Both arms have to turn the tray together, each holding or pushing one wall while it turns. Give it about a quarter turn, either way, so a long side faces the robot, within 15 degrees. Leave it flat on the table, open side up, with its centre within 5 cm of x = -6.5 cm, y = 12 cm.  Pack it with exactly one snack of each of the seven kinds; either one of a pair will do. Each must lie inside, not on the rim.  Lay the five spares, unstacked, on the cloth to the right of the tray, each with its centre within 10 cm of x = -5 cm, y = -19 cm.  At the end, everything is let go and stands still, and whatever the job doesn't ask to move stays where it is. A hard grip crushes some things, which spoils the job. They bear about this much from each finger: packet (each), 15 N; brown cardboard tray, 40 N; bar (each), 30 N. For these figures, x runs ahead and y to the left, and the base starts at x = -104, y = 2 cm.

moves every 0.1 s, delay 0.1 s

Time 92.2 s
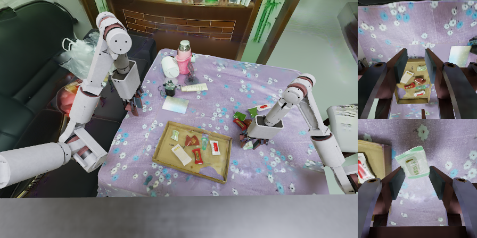C557 R575668319500600500599500488042e634633277 L463632344501600501528499596030e423619306 E500557

R508524455499496500500e516508452
R504509480e507503479
R501502496
hold
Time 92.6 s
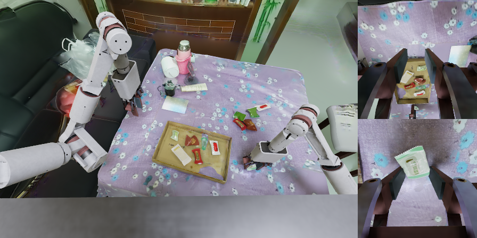C557 R578677304500600499600500493042e639638260 L463632344501600501528499596030e423619306 E500557

hold
hold
R500499500500500500514
R500498499500499500510
R500486500500500500506
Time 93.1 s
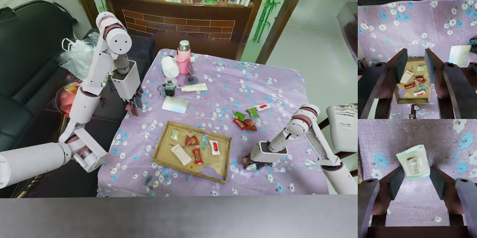C557 R578677304499600499600500493048e639637261 L463632344501600501528499596030e423619306 E500557

R500474501
R499469515501492501500
R498469525501484501500
R499472533501482500500
